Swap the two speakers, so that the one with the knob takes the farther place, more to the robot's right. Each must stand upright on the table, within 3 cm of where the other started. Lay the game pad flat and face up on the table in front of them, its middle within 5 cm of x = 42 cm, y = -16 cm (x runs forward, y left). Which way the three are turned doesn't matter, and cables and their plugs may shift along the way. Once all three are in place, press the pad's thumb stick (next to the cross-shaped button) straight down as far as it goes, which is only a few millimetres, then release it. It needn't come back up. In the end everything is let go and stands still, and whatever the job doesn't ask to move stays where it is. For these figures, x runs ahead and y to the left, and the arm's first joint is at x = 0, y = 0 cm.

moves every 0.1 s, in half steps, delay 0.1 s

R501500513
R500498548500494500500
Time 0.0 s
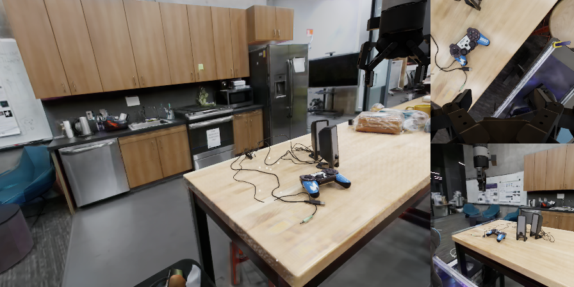C517 R603512376501600498593499464085

R502498601500486500500
R502502663500476500500
R501516726501468502500
R501538778501462502500
R500538729501468502500
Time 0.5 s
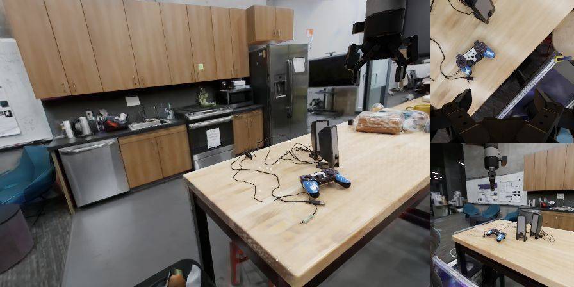C517 R603512394501600499596499472085

R498562754501466502500
R495590768501464502500
R494578714500470500500
R493604732500468500500
R492624730500466500500
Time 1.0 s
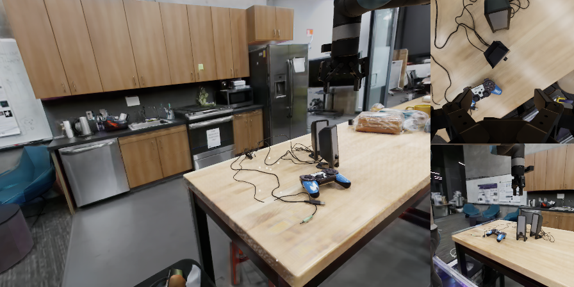C517 R603521432500600499599500489085

R493604680500474500500
R492614676500474500500
R493610652500476500500
R492596624500480500500
R494570587500486500500
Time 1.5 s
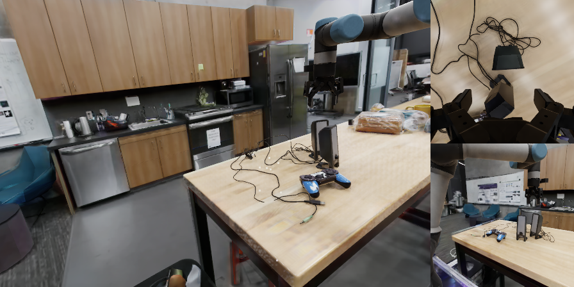C517 R603536461500600500600500504085

R495546552500492500500
R496526528
R496514512
R498508505
R496506502
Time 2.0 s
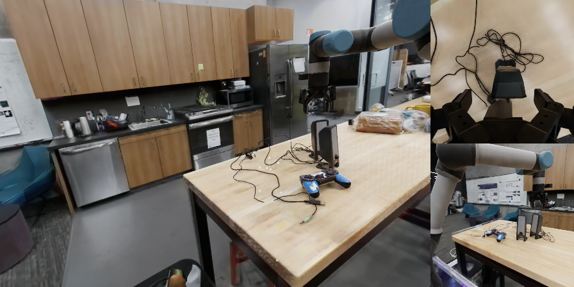C517 R602543469500600500600500508085

R498506501
R497504499
hold
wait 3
R507510495
R514520492
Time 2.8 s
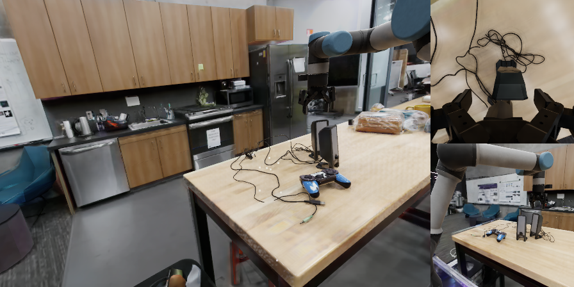C517 R602544469500600500600500508085

R519528488
R523530486500502500500
R519532488
R516536491
R511538495
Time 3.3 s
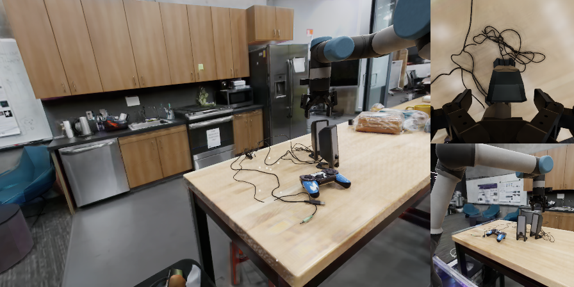C517 R604549468500600499600500508085

R507540497
R506538500
R504538500
R504536500
R504528500
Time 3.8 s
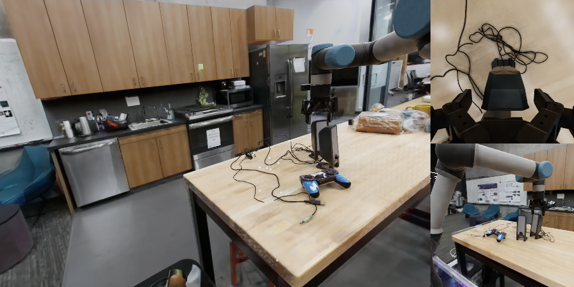C517 R604555467500600499600500508085

R504518500
R504508500500502500460
R504502500500502500460
R504498500500502500460
R504496500
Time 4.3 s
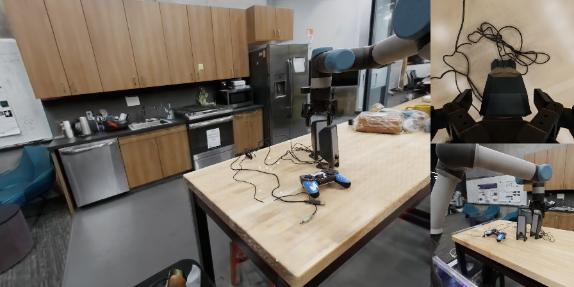C517 R604557467500600500600500508077

R504492500500500500460
R504490500500500500460
R504482500500500500460
R505474502500500500460
R512466504
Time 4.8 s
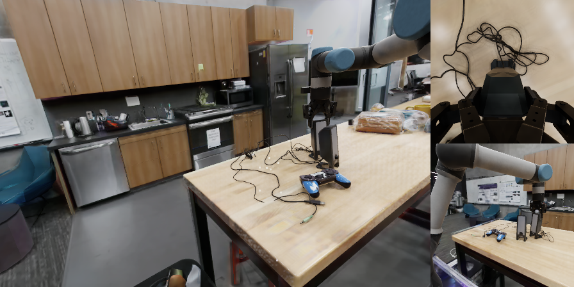C517 R604557467500600499600500508058

R519460505
R526456507
R529456508
R523464508
R517472506
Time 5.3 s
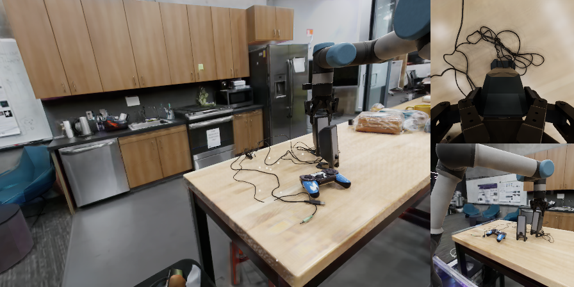C517 R606553468500600498600500508058

R512478504
R508484503
R505486502
R505486502
R504488500
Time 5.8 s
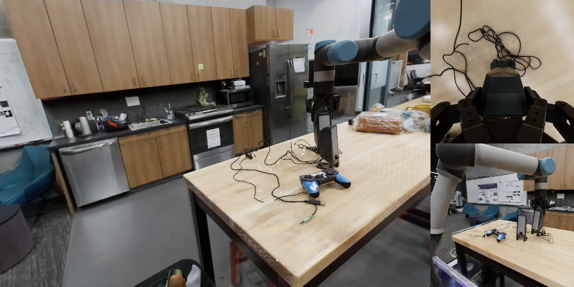C517 R608551468500600499600500508058

R504490500
R502494499
hold
hold
hold
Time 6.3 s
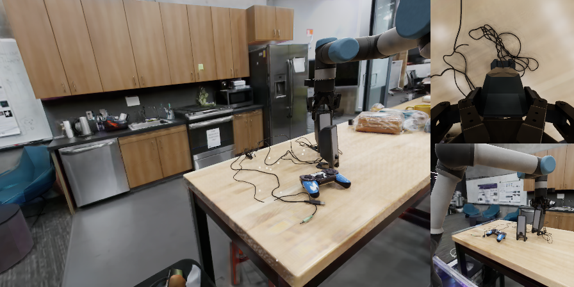C517 R608549468500600499600500508058

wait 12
R513498490
R547494461500502500490
R592488419
R637482369503504501490
R665484322503506501490
R635488350
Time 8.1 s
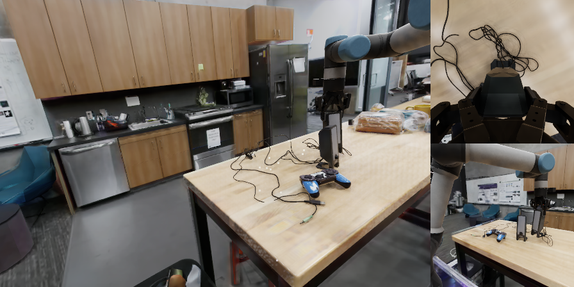C517 R617549460500600499600500507058

R633498327502506499490
R620508322
R606516321500506500490
R583518348
R556514393
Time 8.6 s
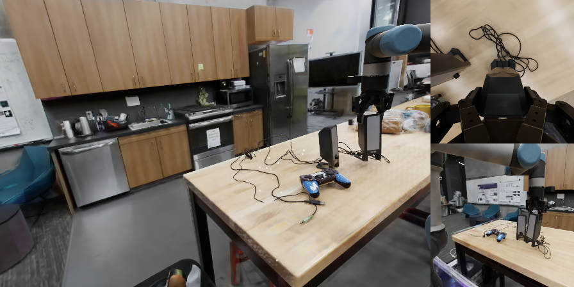C517 R637549434500600500600500504058

R532508435
R517502467
R508500484
R504498494
hold
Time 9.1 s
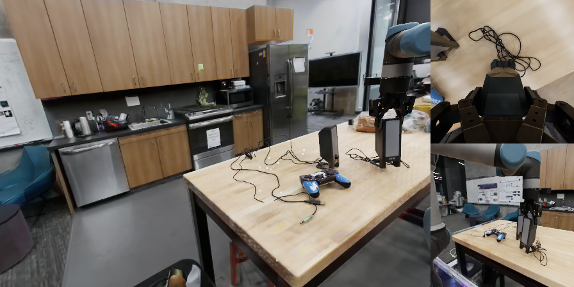C517 R642551423500600499600500503058

R500498504
R498498505
R498498505
R498498505
R498500505
hold
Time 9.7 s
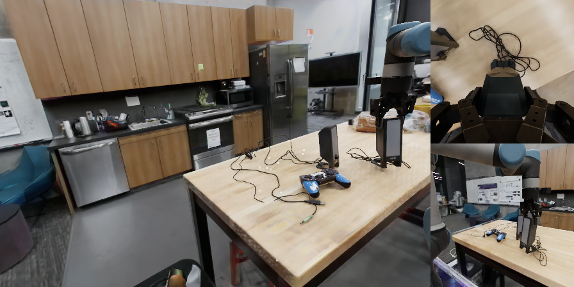C517 R643550423500600500600500503058

hold
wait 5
R501512497
R502524499
R502536499
R502544499
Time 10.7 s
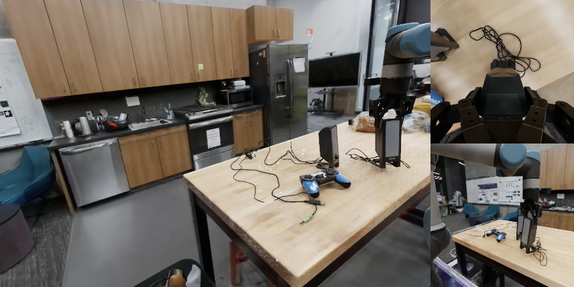C517 R642552423500600500600500503058

R502538499
R502530499
R502522499
R501514497
R501510497
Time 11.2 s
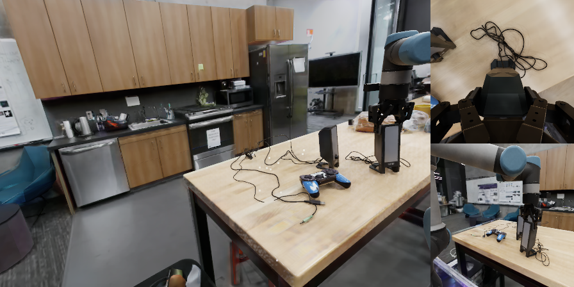C517 R642556423500600500600500503058

R501504497500500500527
R502502499500500500527
R502490499500500500527
R502478499500500500527
R502466499500500500521
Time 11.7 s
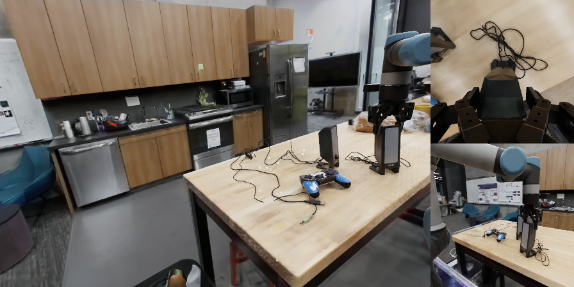C517 R642557423500600500600500503072

R502456499500500500505
R502452499
R502448499
R502448499
R502448499
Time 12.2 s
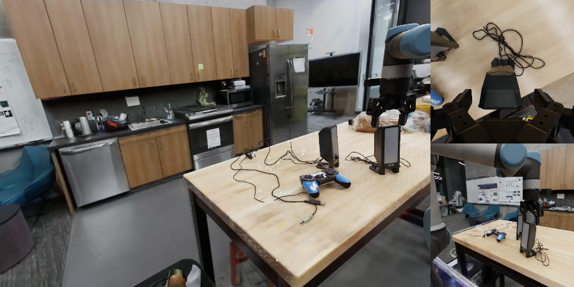C517 R642551423500600499600500503085

R502460499
R502470499
R502482499
R502488499
R502492499
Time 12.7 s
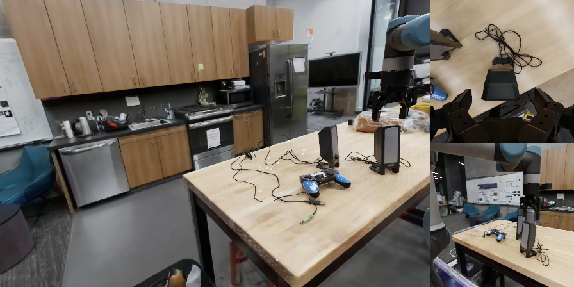C517 R642546423500600499600500503085

R502494499
R502496499
hold
hold
hold
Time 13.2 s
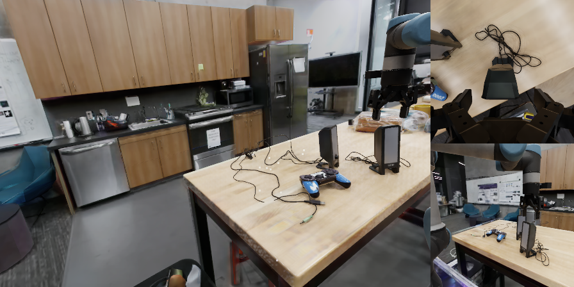C517 R643545423500600500600500503085

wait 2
R477500514500488500500
R421498545500458500500
R345498581500422500500
R272500602500388500500
R300502586500404500500
R279506577500400500500
R311508555500416500500
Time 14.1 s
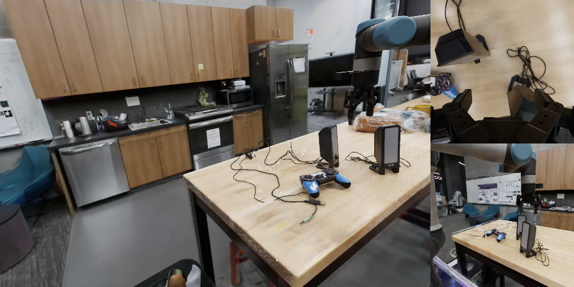C517 R621544434500600500592500540085

R358508538500440500500
R405508521498460501500
R446506511498478501500
R472506505497488499500
R486506502
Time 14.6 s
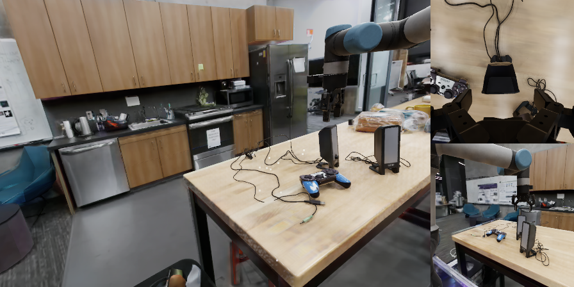C517 R602544439500600500576500565085

R492506501
R496506500
R498504501
hold
hold
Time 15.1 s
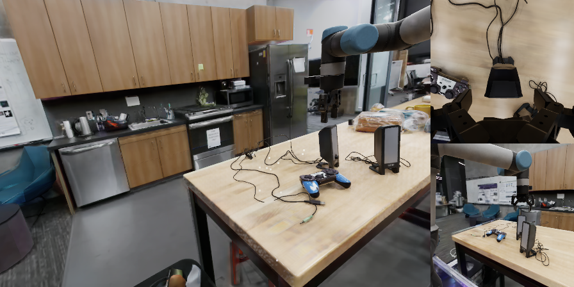C517 R600545440500600500574500567085

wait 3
R502510499
R502522499
R502534499501502502500
R504544498
R504548498
R502550499
